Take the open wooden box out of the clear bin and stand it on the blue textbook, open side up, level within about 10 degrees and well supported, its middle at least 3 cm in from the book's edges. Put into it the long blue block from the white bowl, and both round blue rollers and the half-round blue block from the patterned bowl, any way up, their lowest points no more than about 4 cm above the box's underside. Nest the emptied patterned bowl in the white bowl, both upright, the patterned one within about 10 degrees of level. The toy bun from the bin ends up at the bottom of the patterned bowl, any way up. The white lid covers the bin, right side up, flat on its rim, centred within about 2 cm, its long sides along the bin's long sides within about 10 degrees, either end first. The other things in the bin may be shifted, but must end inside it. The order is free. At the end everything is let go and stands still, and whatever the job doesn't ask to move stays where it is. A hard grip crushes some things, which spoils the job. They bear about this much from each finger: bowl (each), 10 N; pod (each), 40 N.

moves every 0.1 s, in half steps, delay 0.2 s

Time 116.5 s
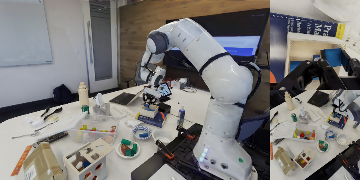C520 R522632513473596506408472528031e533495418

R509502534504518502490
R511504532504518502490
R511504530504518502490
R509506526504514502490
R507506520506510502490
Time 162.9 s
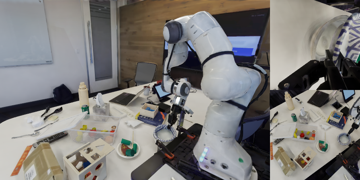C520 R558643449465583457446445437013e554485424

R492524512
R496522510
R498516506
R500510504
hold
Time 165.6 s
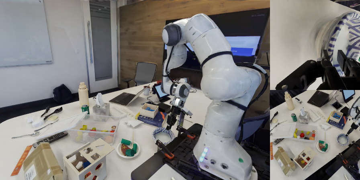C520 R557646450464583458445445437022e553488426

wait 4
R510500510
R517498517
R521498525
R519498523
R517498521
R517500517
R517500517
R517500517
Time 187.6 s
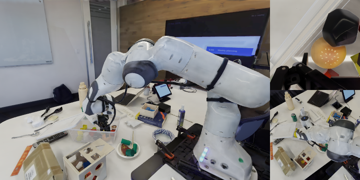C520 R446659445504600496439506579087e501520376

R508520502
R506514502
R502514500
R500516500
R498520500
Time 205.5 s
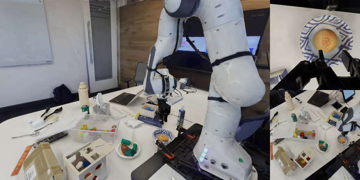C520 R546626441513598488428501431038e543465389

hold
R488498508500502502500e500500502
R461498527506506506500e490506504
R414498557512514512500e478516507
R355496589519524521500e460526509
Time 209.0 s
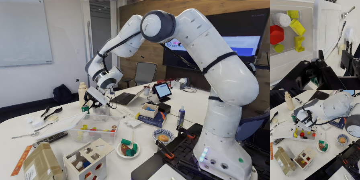C520 R414609454435576505424435506038e519488394

R506496496
R506496496
R506496496
R506498496
R506498496
R506498496
R504500498
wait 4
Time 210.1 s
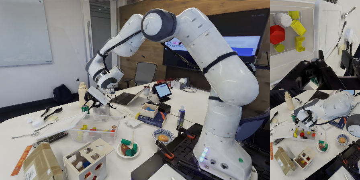C520 R415608454435576505424435506038e520488394

R494516500500498510500
R490534500503498520500
R482558503503498534500
R474580511503498542500
R469592519505498546500
R465596525505498544500
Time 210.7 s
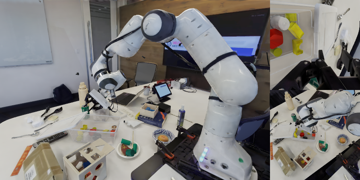C520 R415611451428569505431428506038e520489396

R467574525505500532500
R463564523505500524500
R455550519505500518500
R456536515504500514500
R456536513502500510500
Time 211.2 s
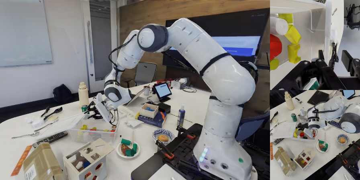C520 R413624452414551506449414504038e518499404

R460534513502498508500
R460534511
R466530509
R468530507
R468530505
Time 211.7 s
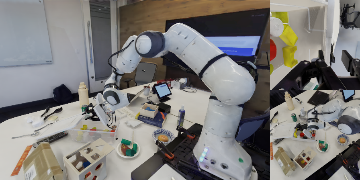C520 R408627454412547506453412503038e516504405

R466530505
R466530503
R468532503
R474530503
R480528505
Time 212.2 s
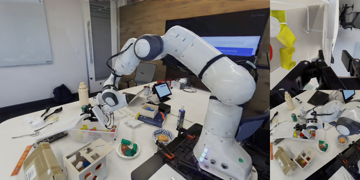C520 R405628454411545506455411502038e515508405

R484526505
R486524504
R488522502
R488522502
R490520502
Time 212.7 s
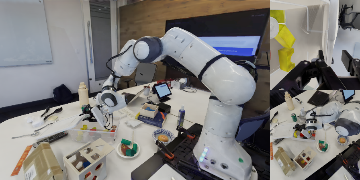C520 R404629454411545506455411502038e514510405

R492516502
R494510502
R498504502
hold
R502496500
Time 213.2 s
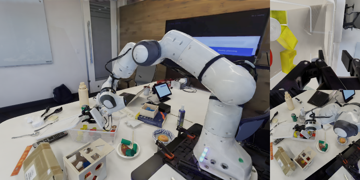C520 R402632454411545506455411503038e513513405

R504496500
R504496498
R504498498
R504498496
R504496496
R504496496
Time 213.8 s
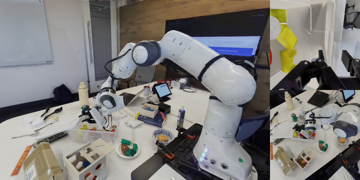C520 R402632455411546506454411502038e513513405

R504496498
R504496498
R504496498
R504496498
R504496498
R502496498
R502496498
hold
R500498498500500500462
R500500500500500500462
R500500500500500500465
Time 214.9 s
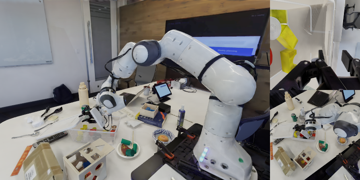C520 R402632455411546506454411502036e513513405

R500502500500500500476
R500502500500500500486
R502506498500500500489
R502506498500500500490
R502506500500500500490
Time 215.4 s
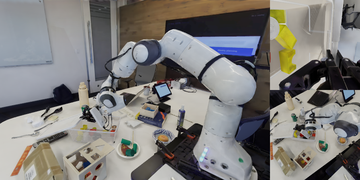C520 R402631455411546506454411503010e513512405

R500504500
R500504500
R500504500
R500504500
R500504500
R500504500
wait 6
R504472500500502510490
R510440500501502522490
R538416499501502528490
R564394500501502530490
R586392501503504524490
R598398499503504516490
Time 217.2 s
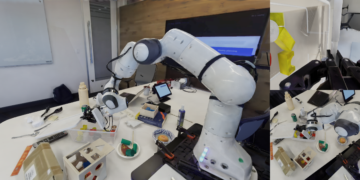C520 R404630454408539505461408503009e515510406

R602410493504504512490
R580422489504504510490
R578428490504504508490
R582430491504504508490
R588430495504504508490
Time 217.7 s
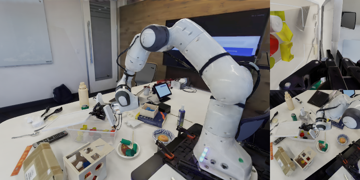C520 R421621453406533506467406504010e523497409

R576434500504502508490
R578432502504502510490
R582430501504500510490
R586430499504500510490
R574434502504500508490
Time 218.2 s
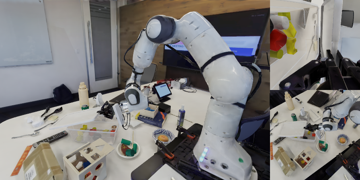C520 R435617451406532507468405505010e529489409

R566436502504502508490
R556438502506500508490
R548442500506500508490
R542446503506500508490
R534448507506500508490
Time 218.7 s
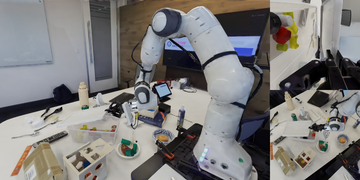C520 R448613450405530508470405505010e535482409

R528450509506500506490
R522452511506500506490
R518452511506500506490
R516452511504500508490
R518454511504500508490
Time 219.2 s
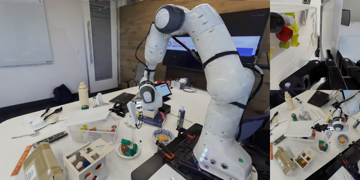C520 R455611449405530508470405505010e538479408

R514456514506500508490
R508458514506500506490
R503460516506500506490
R498460514506500506490
R498462514506500506490
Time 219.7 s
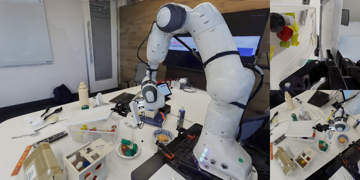C520 R457610449405529508471404505010e540478408

R498462514506500506490
R500466514504500504490
R500476510
R502488504
hold
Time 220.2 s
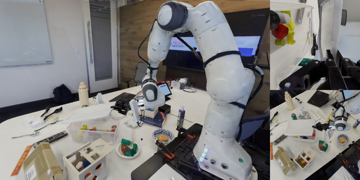C520 R457606450404527509473404503010e541476407

R500504498
R500506498
R498506500
R498504502
R496504502
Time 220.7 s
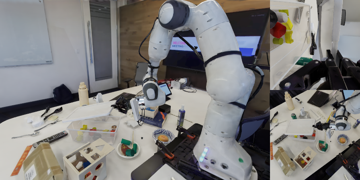C520 R458604450404527509473404503010e542475407

R496504502
R496504502
R496504502
R496504502
R496504502
R496504502
R496504502
R496504502
R498504502
R498504500
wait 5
